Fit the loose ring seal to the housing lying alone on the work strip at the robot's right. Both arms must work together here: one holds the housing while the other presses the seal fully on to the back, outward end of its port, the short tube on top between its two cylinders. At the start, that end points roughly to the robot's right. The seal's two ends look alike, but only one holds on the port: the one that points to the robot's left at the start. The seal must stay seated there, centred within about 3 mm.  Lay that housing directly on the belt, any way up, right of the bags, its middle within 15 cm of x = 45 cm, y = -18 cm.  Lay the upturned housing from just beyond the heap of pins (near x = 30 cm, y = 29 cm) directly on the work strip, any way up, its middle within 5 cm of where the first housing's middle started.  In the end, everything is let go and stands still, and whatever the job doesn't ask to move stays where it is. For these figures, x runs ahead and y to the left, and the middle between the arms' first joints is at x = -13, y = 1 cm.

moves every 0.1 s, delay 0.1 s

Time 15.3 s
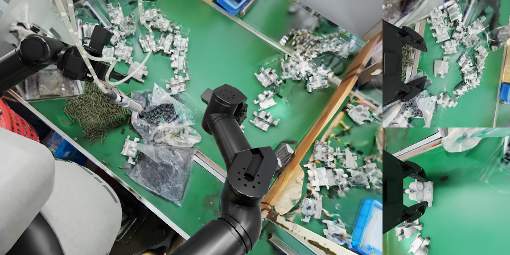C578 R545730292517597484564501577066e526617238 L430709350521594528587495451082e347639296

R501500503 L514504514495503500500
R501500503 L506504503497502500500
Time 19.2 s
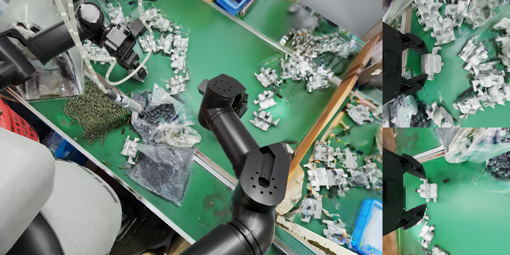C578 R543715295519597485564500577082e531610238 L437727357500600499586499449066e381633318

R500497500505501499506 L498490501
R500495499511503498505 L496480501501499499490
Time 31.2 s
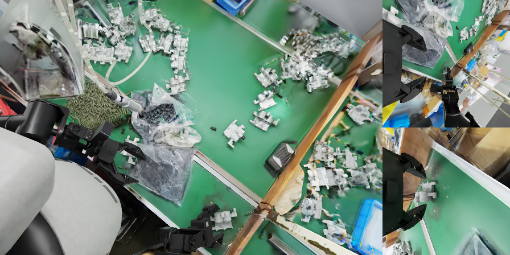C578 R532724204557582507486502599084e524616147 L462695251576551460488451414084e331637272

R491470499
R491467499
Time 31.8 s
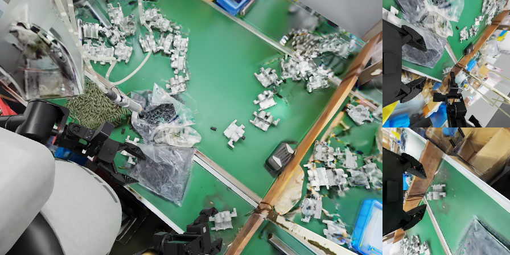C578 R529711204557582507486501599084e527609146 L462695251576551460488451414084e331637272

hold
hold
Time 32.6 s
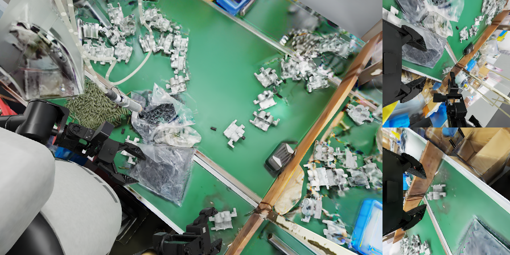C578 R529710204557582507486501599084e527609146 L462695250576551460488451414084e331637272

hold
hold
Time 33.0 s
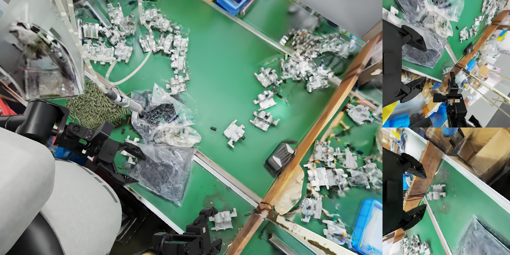C578 R529710204557582507486501599084e527609146 L462695250576551460488451414084e331637272

done
